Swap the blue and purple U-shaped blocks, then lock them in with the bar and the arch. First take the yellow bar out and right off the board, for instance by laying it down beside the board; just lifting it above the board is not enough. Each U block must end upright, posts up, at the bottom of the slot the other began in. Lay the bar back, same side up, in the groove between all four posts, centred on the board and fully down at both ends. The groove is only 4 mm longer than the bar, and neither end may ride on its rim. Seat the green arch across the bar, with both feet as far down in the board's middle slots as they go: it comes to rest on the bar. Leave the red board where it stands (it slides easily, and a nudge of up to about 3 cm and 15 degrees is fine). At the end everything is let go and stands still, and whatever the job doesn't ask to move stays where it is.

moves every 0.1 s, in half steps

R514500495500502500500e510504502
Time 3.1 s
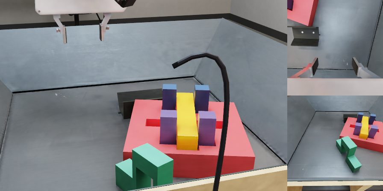C523 R465553456498600502596501528078e374435412

R554504483500508500500e535512507
R609510460500518500500e574528510
R672520430500528500500e617550511
R720536397498536500500e654574504
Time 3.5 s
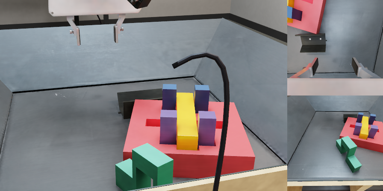C523 R477553450500600502598499520078e381438412

R743556366498540501500e677598493
R681552397497530503500e640582492
R668558390497530503500e632592482
R650556389495528503500e618594474
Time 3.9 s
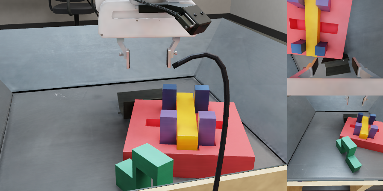C523 R503561432501600502600499504078e399448410

R635546390495526503500e601590468
R607534405495522503500e578574470
R571518442498514501500e551552480
R539506477500508502500
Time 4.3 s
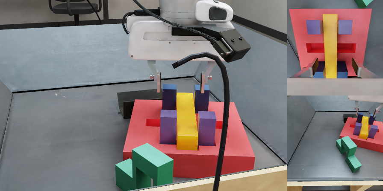C523 R519568416501600501600499492078e411459406

R518494502
R508486510
R506486510
R505488505
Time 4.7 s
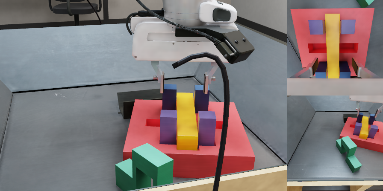C523 R520568416500600501600500492078e412460406

R505490503
R504494501
hold
hold
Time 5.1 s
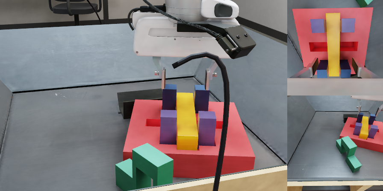C523 R520567417500600500600500491078e412460406

R500504498
R500504498
R500504498
hold
hold
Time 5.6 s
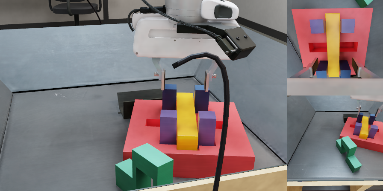C523 R520567417499600500600501491078e412460406

hold
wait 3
R501514496
R501526494
R502534490
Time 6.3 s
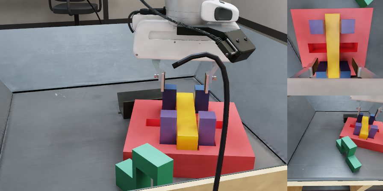C523 R520569416499600500600501491078e413461406

R504534491
R506530491499500498484
R508524494499498496484
R507520496499498496491
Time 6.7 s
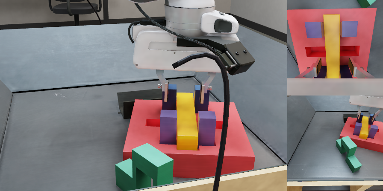C523 R520573415498600500600502491063e414463405

R507516496
R505512495
R505508495
R507504498
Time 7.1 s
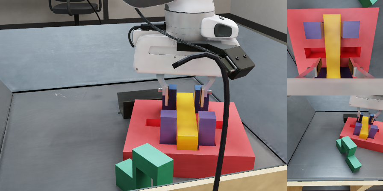C523 R520575415499600500600501491062e415464405

R507502498
R507502498
R505504497
R503506497
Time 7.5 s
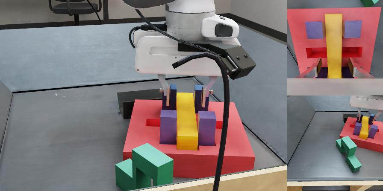C523 R521575415500600500600500491062e415464405

R503506497
R500504498
R502502499
hold
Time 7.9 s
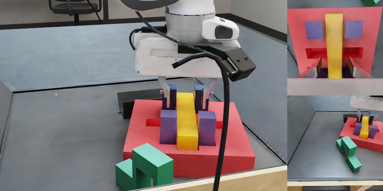C523 R521576415500600500600500491062e416464405

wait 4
R500514498
R500526498
R500528500
R502530500
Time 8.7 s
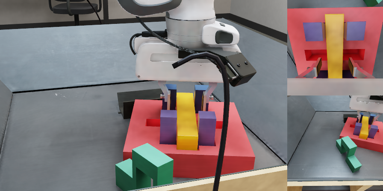C523 R521578414500600500600500491062e416466405

R501528502500498500500
R502524500
R502520500
R502518500500496500500
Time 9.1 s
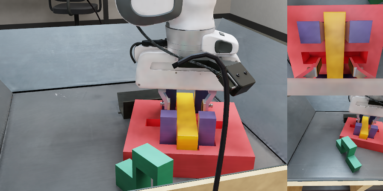C523 R521582414500600500600500492062e418467405

R500516500
R500512500
R500506500
hold
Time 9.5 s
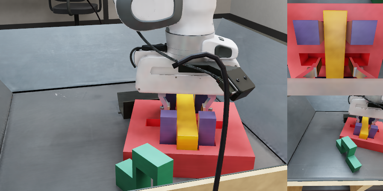C523 R521584414499600500600501493062e418469405

hold
hold
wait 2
R500500502500500500460
R500500502500500500460
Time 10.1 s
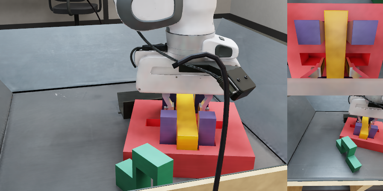C523 R521584414500600500600500493048e419469405

R500500502500500500460
R500500502500500500464
R500500502500500500464
R500500502500500500464
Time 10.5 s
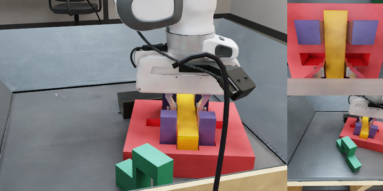C523 R521584414500600500600500493037e418468405

R500502502
R500506502
R500506502
R500506502
R500506502
R500506502
R500506502
R498506501
R498506501
R498506501
R498506500
R498506500
R490494499
R480482499
R480458499
R478434498
R478406498
R478382498
R468370498
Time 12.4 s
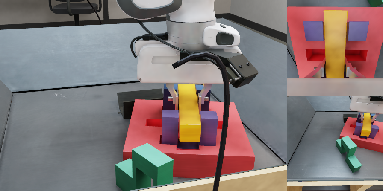C523 R522577415502600500600498494037e416465405

R457368497
R427398494
R399430493
R376458491
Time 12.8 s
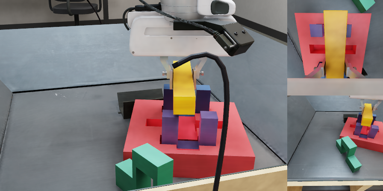C523 R517565414501600499600499494037e409457405

R366480491
R366490491
R368496491
R398488495
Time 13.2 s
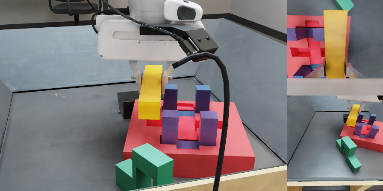C523 R502568413499600499600501494037e402450404

R404496494
R406506495
R401518493
R417510495
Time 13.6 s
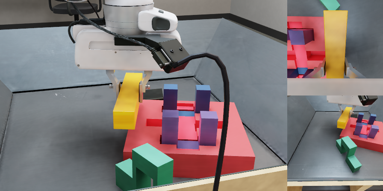C523 R492573413499600499600501494037e397446404

R417516495
R419518494
R413526494
R421540494
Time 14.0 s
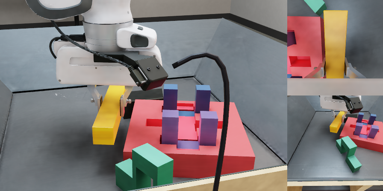C523 R484579412499600500600501495037e396446404

R435546496
R453540496
R470538496
R482536498
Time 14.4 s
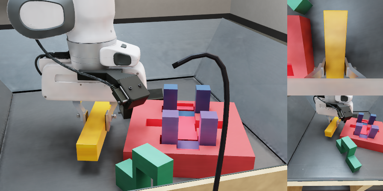C523 R476588412500600500600500495037e398447404

R488530497
R491524496
R493518496
R495510497
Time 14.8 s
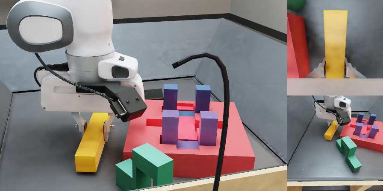C523 R475593412500600500600500495037e401449404

R497504495
R499502496
R499500496
R501502496
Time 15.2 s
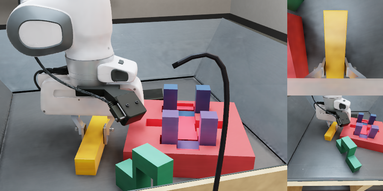C523 R475595412500600500600500495037e402450405

R499506496
R499510496
R499510496
R499510496
R499510496
R499510496
R499510496
R499510496
R499510496
R499510496
R499506496
R499502496
R499502496500504500526
R499502496500504500526
R499502496500504500522
R499500496
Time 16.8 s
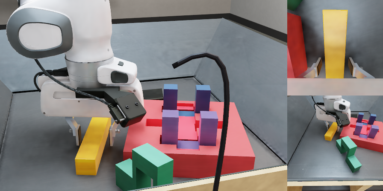C523 R475596412500600500600500495061e403451405

R499496496
R501492496
R501492496
R491484496
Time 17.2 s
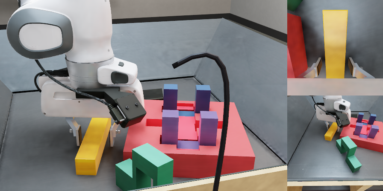C523 R475596412500600500600500494061e403451405

R479478495
R476450496
R476424496
R501396504
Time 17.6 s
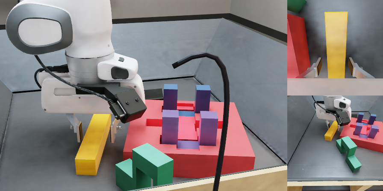C523 R476592412501600500600499494061e401449404

R523378514
R554374530
R581380547
R585406555501500504491
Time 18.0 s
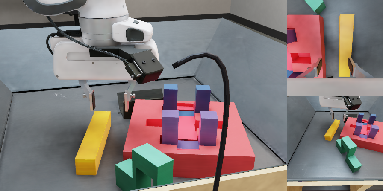C523 R485575415502600500600498493059e394444404

R583430556501500504491
R575448554500500506495
R554474540
R560492540500500506500
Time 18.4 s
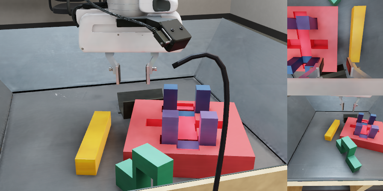C523 R496565421502600500600498493053e396445406

R566502541
R571506545
R558508539
R552510538
